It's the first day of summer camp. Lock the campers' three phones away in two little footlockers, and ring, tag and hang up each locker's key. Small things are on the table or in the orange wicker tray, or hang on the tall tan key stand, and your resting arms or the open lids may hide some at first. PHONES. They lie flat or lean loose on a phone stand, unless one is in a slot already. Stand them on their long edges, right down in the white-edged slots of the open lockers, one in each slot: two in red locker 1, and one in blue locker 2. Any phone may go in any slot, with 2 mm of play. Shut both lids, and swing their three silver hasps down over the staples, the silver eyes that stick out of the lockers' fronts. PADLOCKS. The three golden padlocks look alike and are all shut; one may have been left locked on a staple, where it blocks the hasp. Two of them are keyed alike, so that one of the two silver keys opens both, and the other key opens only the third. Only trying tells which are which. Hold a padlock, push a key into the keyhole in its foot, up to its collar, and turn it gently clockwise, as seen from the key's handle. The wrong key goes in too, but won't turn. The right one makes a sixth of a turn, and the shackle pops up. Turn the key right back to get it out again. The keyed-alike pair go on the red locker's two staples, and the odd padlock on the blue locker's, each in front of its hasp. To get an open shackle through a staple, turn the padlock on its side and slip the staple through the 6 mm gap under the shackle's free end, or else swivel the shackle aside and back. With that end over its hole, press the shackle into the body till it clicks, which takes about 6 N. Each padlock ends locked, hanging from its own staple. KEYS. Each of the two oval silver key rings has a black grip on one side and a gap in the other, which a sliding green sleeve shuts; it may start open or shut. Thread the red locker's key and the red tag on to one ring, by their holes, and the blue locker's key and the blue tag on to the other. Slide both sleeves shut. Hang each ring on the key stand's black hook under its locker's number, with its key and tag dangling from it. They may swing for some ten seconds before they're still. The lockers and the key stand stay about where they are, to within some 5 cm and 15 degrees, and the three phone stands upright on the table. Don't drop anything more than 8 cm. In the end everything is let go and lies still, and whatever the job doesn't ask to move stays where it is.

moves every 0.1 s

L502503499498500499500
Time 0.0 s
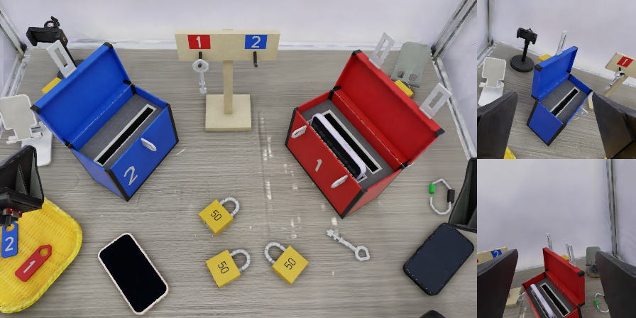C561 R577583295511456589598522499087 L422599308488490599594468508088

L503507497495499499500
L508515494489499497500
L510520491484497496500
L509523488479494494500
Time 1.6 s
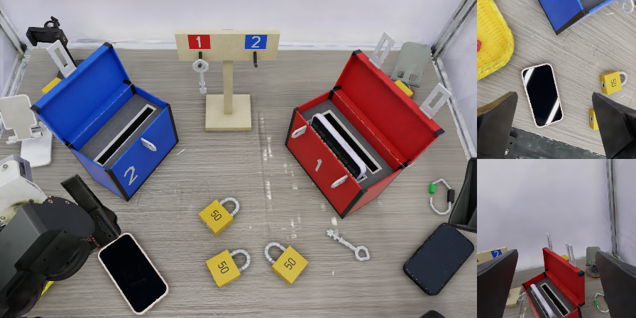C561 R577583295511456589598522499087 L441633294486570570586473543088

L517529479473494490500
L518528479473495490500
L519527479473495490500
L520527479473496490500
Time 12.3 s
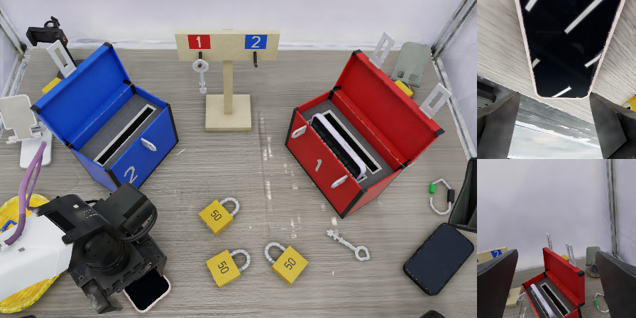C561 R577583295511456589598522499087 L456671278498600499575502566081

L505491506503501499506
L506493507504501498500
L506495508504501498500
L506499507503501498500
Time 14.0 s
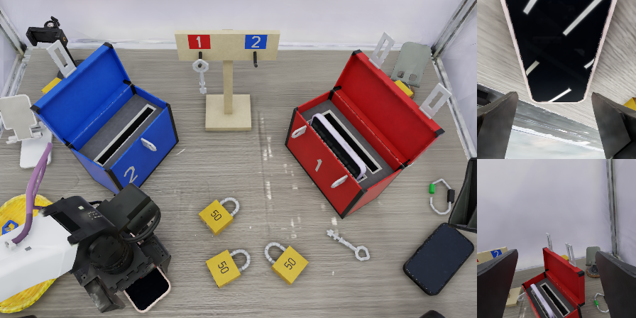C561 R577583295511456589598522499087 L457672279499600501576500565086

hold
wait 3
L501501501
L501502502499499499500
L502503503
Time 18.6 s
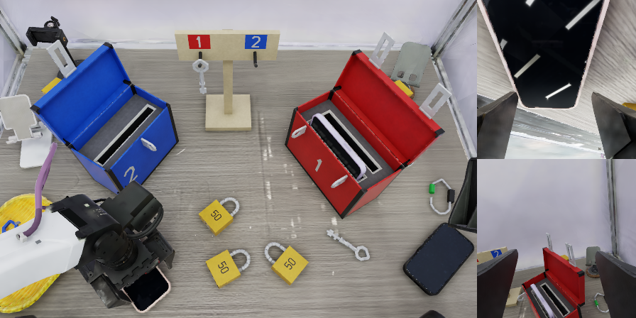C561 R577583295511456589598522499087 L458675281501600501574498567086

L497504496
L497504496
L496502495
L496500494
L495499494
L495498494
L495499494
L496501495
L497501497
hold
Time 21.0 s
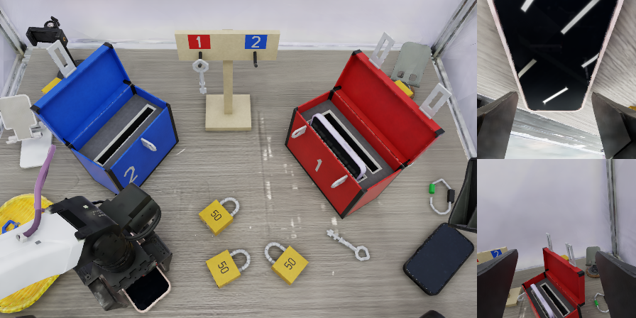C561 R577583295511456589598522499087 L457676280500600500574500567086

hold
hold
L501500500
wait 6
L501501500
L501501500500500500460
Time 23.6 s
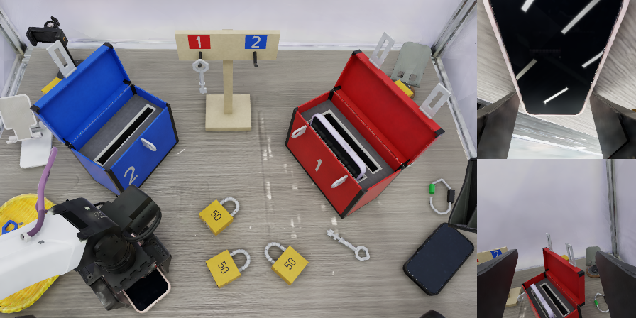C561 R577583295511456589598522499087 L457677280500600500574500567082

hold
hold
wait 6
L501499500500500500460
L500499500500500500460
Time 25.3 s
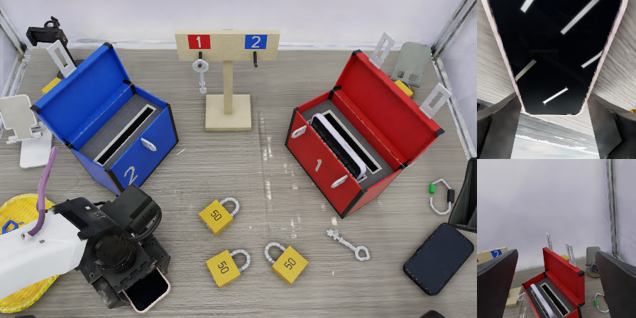C561 R577583295511456589598522499087 L457677280500600500574500567075

R497501503498499499460 L501494501
R494502505495497499460 L500489501
R486504512490494497466 L502477502
R479506518484491496493 L502467501501500499490
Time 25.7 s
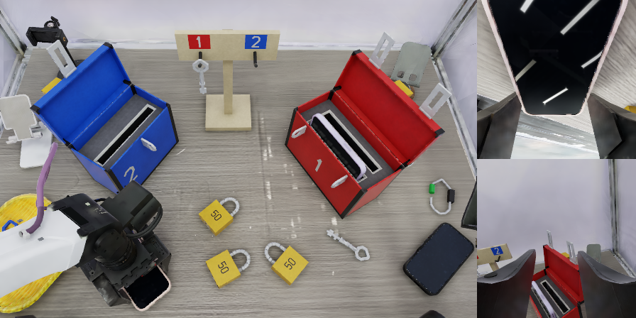C561 R577584296510458590598521499046 L458675281500600500574500567075

R472508523480488495500 L509459504504502496490
R469511525477486495500 L514457507507503493490
R476511518483489497500 L510469503505503495490
R477511515484489498500 L516474506506505493490
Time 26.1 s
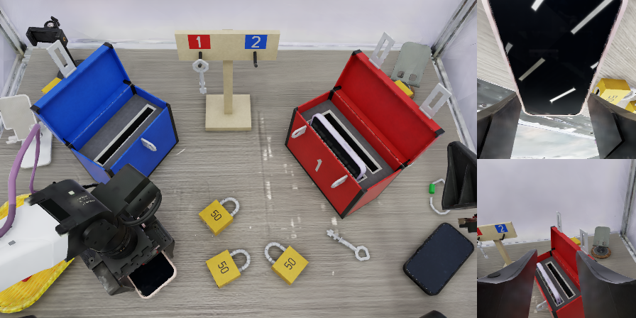C561 R569586304499478598599515505043 L462663285506600507575491565075

R476510514485488498500 L521476509508506491490
R479504512486490499500 L524477511509506490490
R477504515485489498500 L531473517512507487490
R476507516483489498500 L535471522515508484490
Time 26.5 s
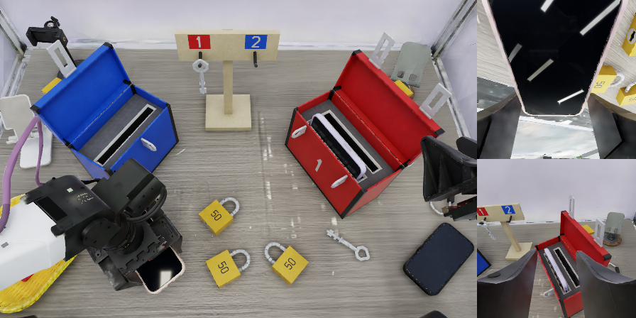C561 R563588308489493599598513512043 L467659287512599511577484561075

R480505513486490499500 L534473522515507485490
R479504514485490499500 L538471526517508483490
R478505514484490499500 L541469528518509482490
R480502511487491499500 L537471526517508483490
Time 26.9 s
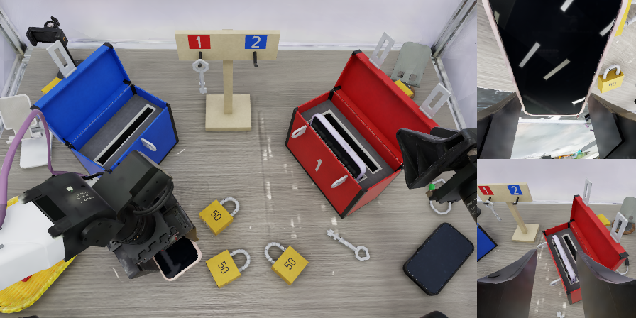C561 R557590313480510598598512519043 L475654292523595520578470554075

R479503513485491499500 L541469528519509482490
R478505513484490498500 L544468529519509481490
R482501510487492499500 L540470527518508483490
R480502512486491499500 L544468530519509481490
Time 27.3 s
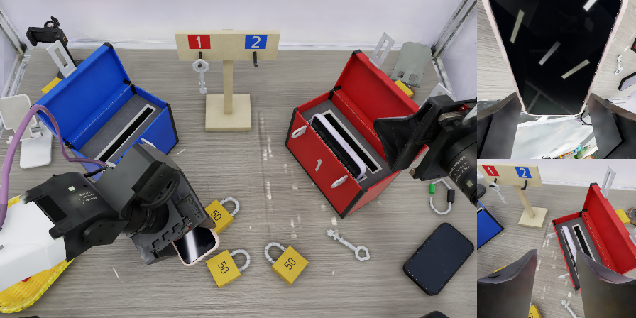C561 R551592318473526593596512525043 L483649297535589529577456545075

R480505512484491498500 L546467532520509480490
R483501509487492499500 L542470528518509482490
R482498511487492499500 L546466530520509480490
R480504511485491498500 L549461532522510478490
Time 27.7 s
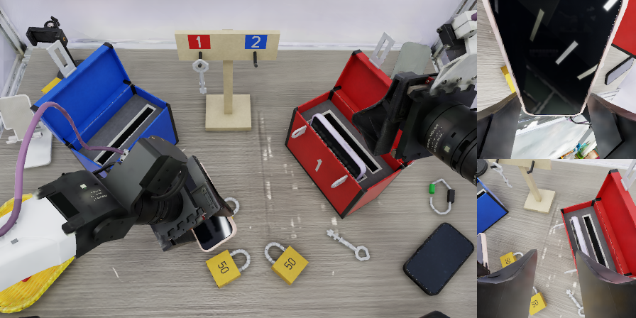C561 R546595323467541585594513530043 L491647302545582534574444536075

R484500509487492498500 L544462529521509480490
R481502511486491498500 L547459531522510478490
R480505510484490497500 L549456532523510477490
R483502508487491497500 L545458528522509479490
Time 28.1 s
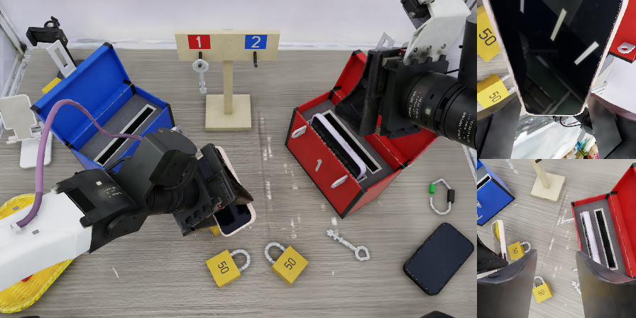C561 R541596327463553576593516534043 L499645308555574539570434527075

R482503510486490496500 L547454530523510478490
R482506508484489496500 L549449530525510476490
R484503507487490497500 L544450527523509478490
R483507507487490497500 L546448528524510476490
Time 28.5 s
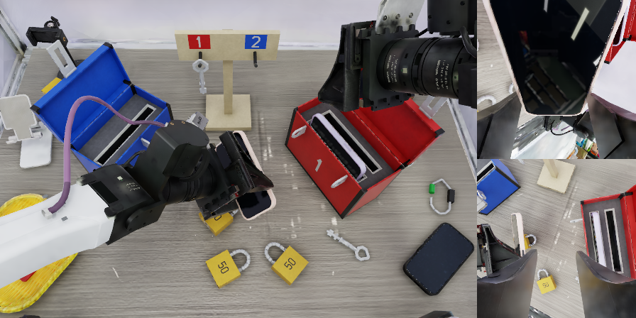C561 R535597333459565564590519539043 L509642314566562543563423514075

R485511503487491496500 L546445526525510476490
R486507503490492497500 L543445525524510477490
R487508502493493498500 L540445523524509478490
R489511498495494499500 L535445519522508479490
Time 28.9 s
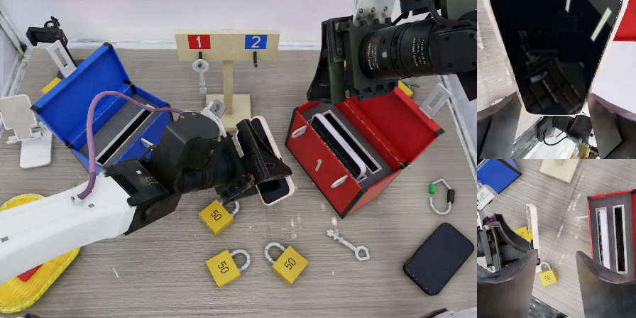C561 R533600336458572555589521541043 L517639320574551544556417504075

R490508497497495499500 L532445517521508480490
R490506499499496500500 L529448515520507481490
R491507501499496500500 L525450512519507483490
R492507501499497500500 L521453510518506484490
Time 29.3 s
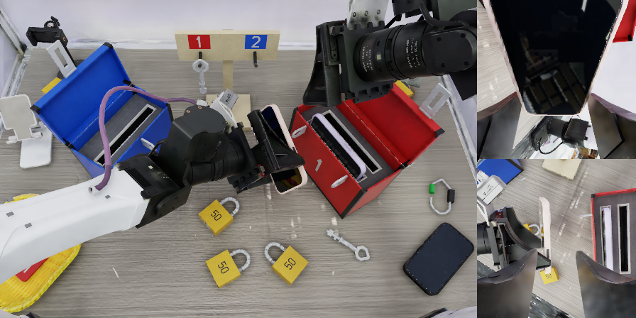C561 R531601335457573553588521542043 L523636324579541544548413495075

R492509502499497500500 L519454509517505485490
R492510503499497500500 L518454508516505485490
R491511503 L518454509516505485490
R491509504 L518454509516505485490
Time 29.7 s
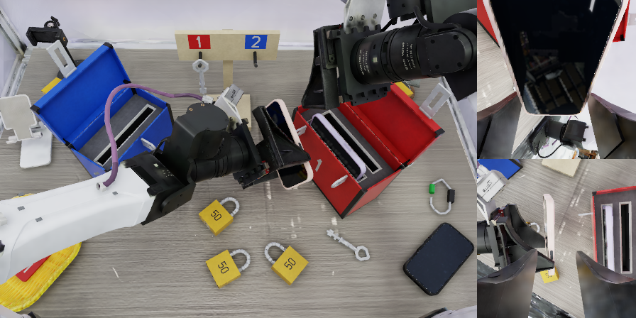C561 R531603335458575551588521542043 L525634325582537544545411491075

R491507504 L516456507516504486490
R492504504502497500500 L513458506515503487490
R492502504502498501500 L510459504514503488490
R493502503 L510460504513503489490
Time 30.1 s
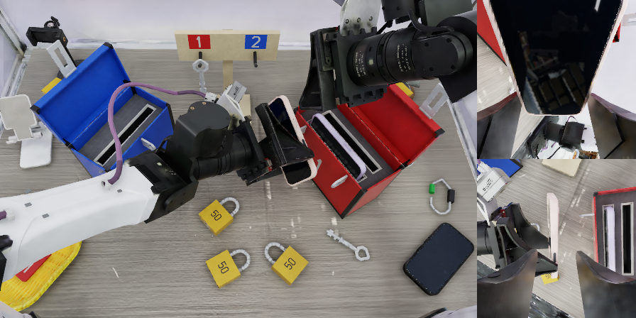C561 R530604335457575551588521542043 L527633326583534544543410489075

R494502503 L509461503513503489490
R494501503 L509461503513503489490
R495501502 L509463503512503490490
R496501502 L507467503511502491490
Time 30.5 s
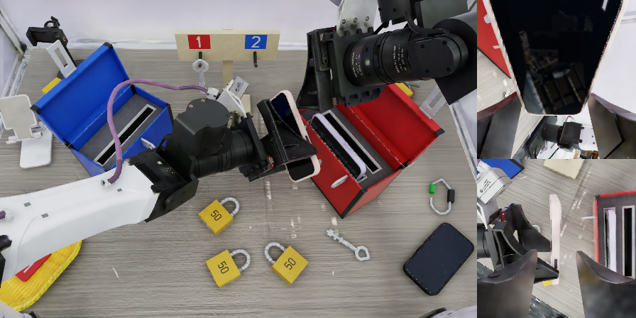C561 R529604336456574552588521543043 L528629326585529544540410484075

R498501501 L505473502509501492490
L503480501506500494490
L501487501504500496490
L499492500
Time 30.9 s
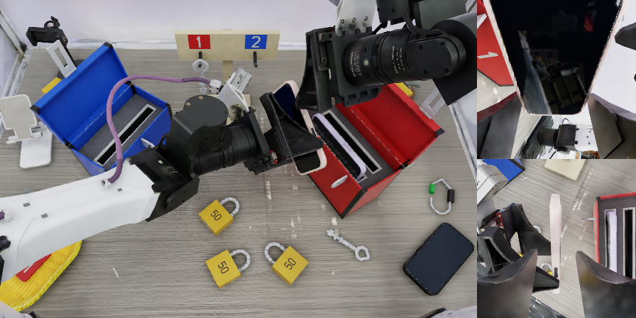C561 R529604336456573552587522544043 L530625327587522545535409478075

L499495500
L498497500
L498498499
L498499499
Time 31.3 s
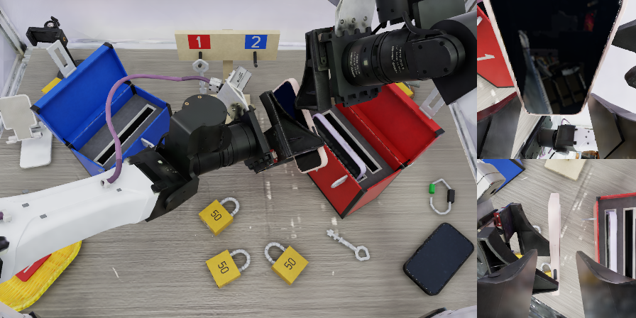C561 R529605336456573552587521544043 L530623327587521545534409477075

L498500499
L498503500
L499505500
L499506500
L499506500
L499506500
L499506500
L499506500
L499506500
L499506500
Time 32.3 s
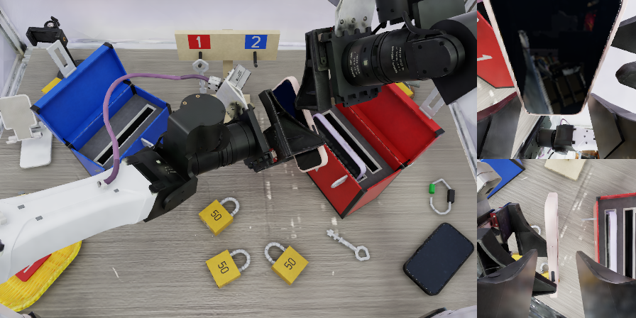C561 R529605336456573552587521544043 L529622327587520545533409476075

L499505500
L500504501
L500503501
L500502500
R498503500 L500502500
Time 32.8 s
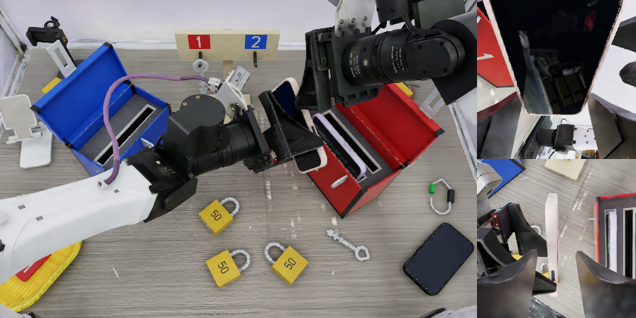C561 R529605336456573552587521544043 L529623327587521545533409477075

R496506501 L500502500
R494509502
R493511503501500500500
R493510505
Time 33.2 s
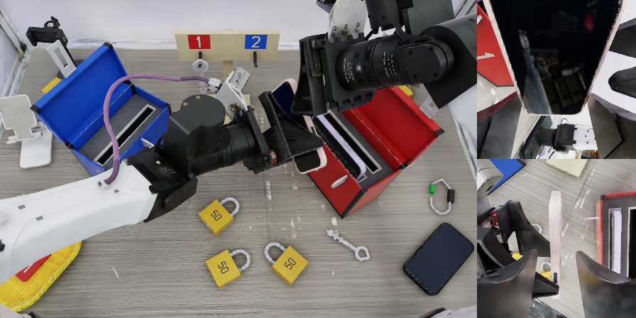C561 R527607335456574550587522545043 L529623327587521545534409477075

R494508506503501500500
R495504507504501501500
R496503507504502501500
R496503506504502501500
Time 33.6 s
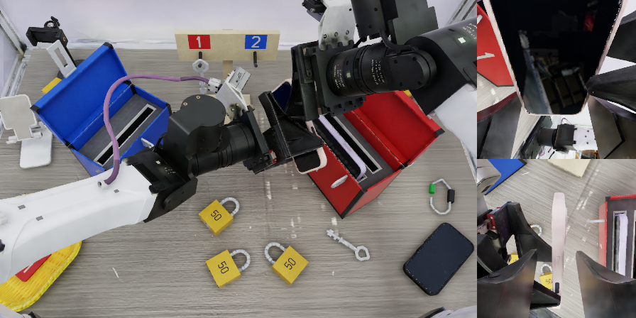C561 R525611336455575549586522546043 L529623327587521545534409477075

R496501506504502501500
R498498505504502501500
R499496504503503501500
R500496503503503501500
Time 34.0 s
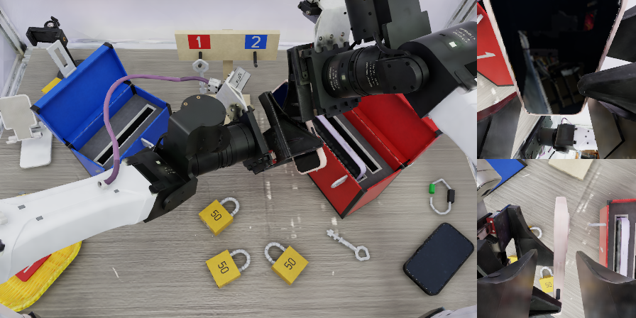C561 R524612337454574550586521547042 L529623326587521545534409478075

R501496502502503501500
R501497502502503501500
R502497502502503501500
R502497502502503501500
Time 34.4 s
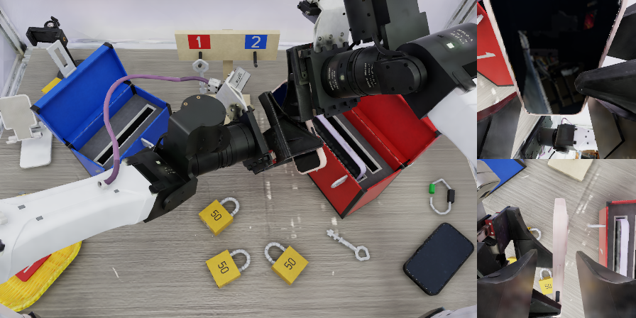C561 R524612337455574550586521547042 L529623327587522545534409478075

R501495501
R501494499
R501494499
R501494499
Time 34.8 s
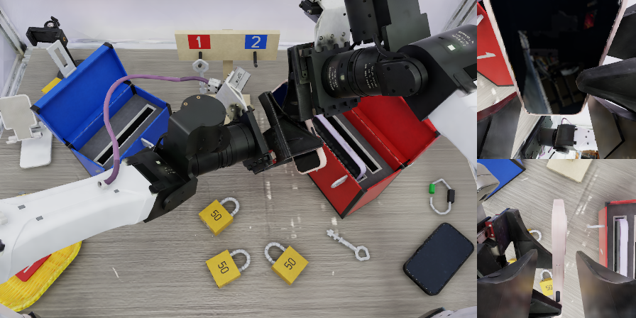C561 R524612337455573552587521545042 L529624327587522545534409478075

R501497499
hold
hold
hold
hold
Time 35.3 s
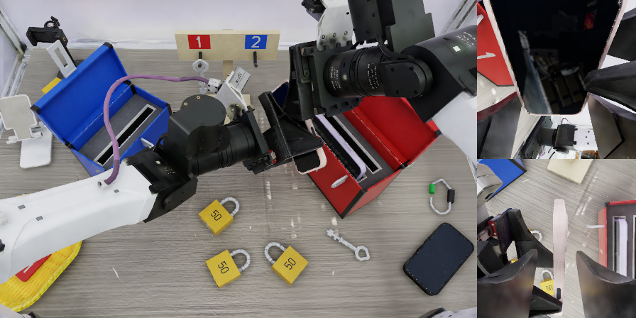C561 R524611337455572552587521545042 L529624327587522545534409478075

R500501501500500499460
R500501501500500499460
R500501501500500499471
R499501500499499500488
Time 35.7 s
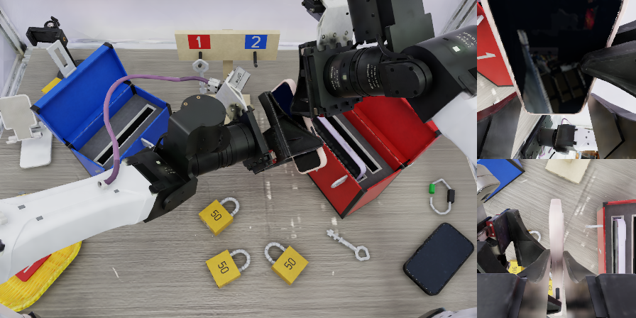C561 R525611337456572553587520545012 L529623327587521545534409478075

R499501500499499500489
R499501500499499500489
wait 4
L501500500500500500514
L501500500500500500512
L500500500500500500512
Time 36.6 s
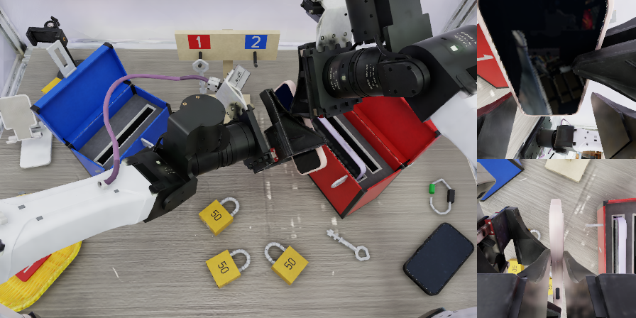C561 R525612337456573552587520544012 L529623327587520545533409477086

R499498501 L500503500
R500497500 L500503500
R500497500 L500503500
R500497500 L500503500
R500497500 L500503500
R500497500 L500503500
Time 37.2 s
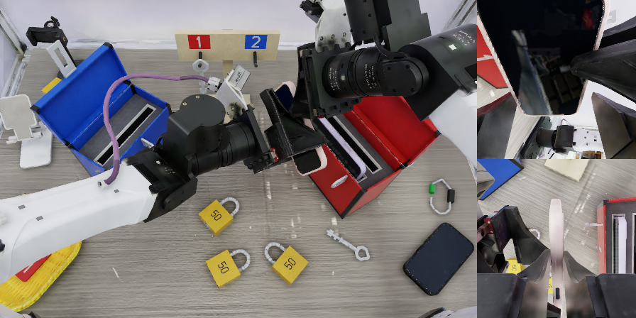C561 R525612337456574552587520545012 L529623327587520545533409477086

R499497501 L500503500
R499497501 L500503500
R499497501 L500503500
R499497501 L500503500
R499497501 L500503500
R499497501 L500503500
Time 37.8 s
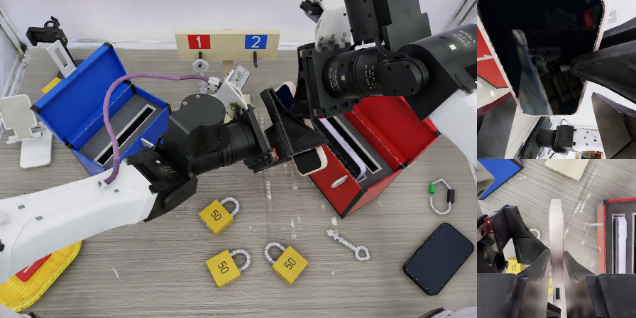C561 R525612337456574552587520545012 L529623327587520545533409477086

R499497501 L500503500
R499497501 L499503500
R499497501 L499503500
R500498501 L499503500
R500498501 L500503499
L500503499
L500503499
L499503500
L500502500
L500502500
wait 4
L497500498
L494499497
R502500500 L487498493
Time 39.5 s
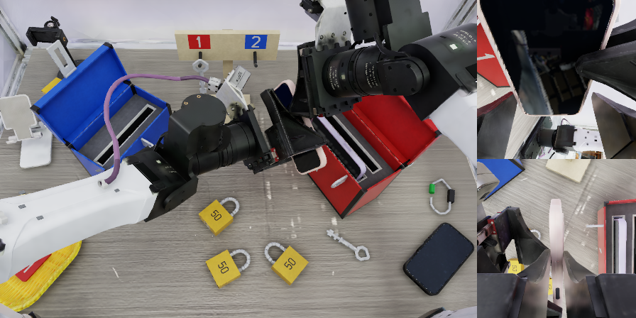C561 R524611337456573552587520545012 L529623327587521545534409478086

R505501500500500499490 L481497489
R518503503498500495490 L475494484
R530504505497499491490 L472486485
R543505510495498488490 L474485488
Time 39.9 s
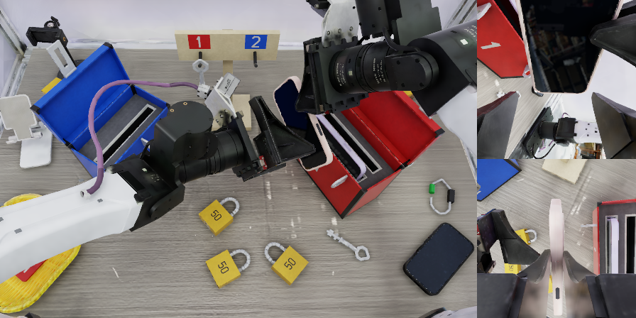C561 R528609339457573554587518545012 L524623323587522545535409479087

R549510513492497485490 L479489490
R545518512488496483490 L484495491
R542524511484494482490 L488499493
R541525511482493482490 L490500494
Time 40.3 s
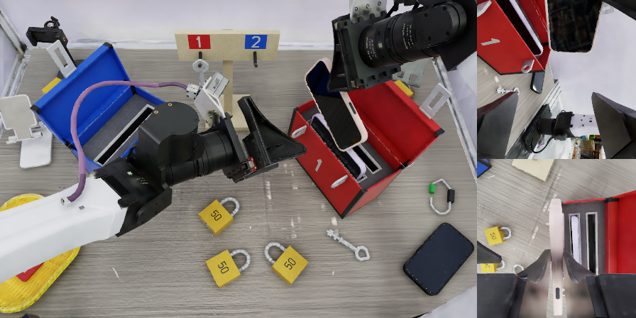C561 R540608346465578553589510545012 L521621322587522545534408478087

R535523506484494484490 L491498496
R534533503482494484490 L492497496
R531541498481494484490 L492496496
R527539496482495485490 L492496496
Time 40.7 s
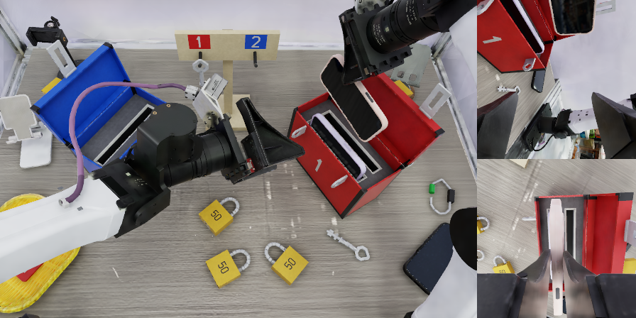C561 R548611353472585545587504549012 L520622321587522545534408479087

R523542495484496487490 L494496497
R519539491486497489490 L497497499
R516535489488497491490
R514535489488498492490 L500502500
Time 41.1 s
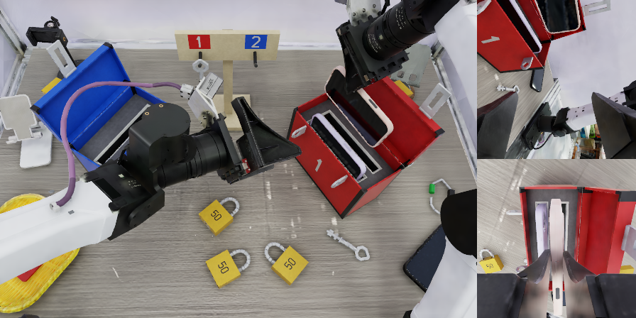C561 R551619354477590536586501552012 L519620321587521545533408477087

R512533491490499493490 L500502500
R511529494492499494490 L500502500
R510527494493500495490 L500502501
R509524493494500496490
